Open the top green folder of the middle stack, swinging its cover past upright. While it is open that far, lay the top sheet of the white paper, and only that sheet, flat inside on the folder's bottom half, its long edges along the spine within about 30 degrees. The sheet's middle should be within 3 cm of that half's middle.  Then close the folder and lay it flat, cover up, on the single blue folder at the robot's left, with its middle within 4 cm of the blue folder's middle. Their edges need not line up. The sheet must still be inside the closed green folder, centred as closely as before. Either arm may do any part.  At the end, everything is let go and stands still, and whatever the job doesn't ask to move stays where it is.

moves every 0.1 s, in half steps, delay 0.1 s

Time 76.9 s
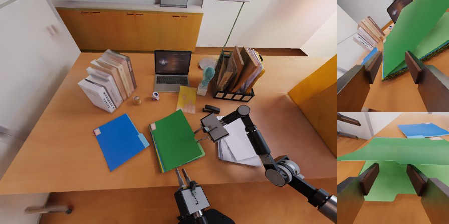C557 R547662309421553467461500592045e640651262 L527662269467521592577563514037e501692152 E500532

L526502510503504518500e528498475
L522504509504504516500
L522502509503504518506
L524502511503506520506e512498489
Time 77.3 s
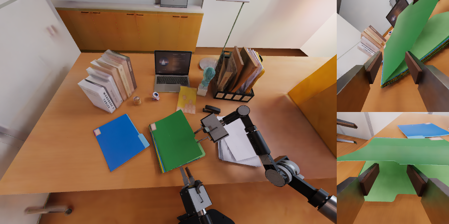C557 R547662309421552467461500592045e640651262 L532662271468514594568572513041e503692150 E500532

L526500512505506520500e518498482
L521504508504504516500
L522502509504504516500
L524502509503504520500e510498495
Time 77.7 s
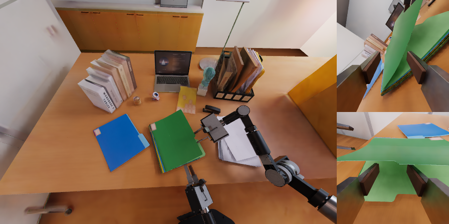C557 R547662309421553467461500592045e640651262 L537662274470507595559580513043e505692149 E500532

L526502512505506520500e514498489
L521504508504504516500
L519502512504504516505
L520500516503506518505
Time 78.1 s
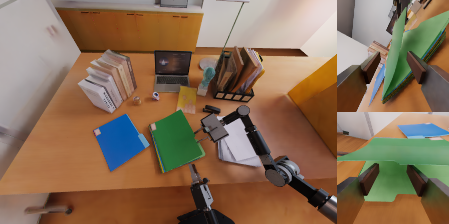C557 R547662309421553467461500592045e640651262 L542663276473500596548587513046e506692149 E500532

L518500516503504518500e509498497
L514500510502502513500e516496488
L503502511
L497500516
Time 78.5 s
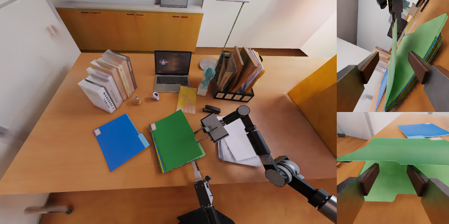C557 R547662309421552467461500592045e640651262 L545663279476496597540591513047e507691150 E500532

L495498515
L495498515
L496500513e509498497
L497500512e510498495
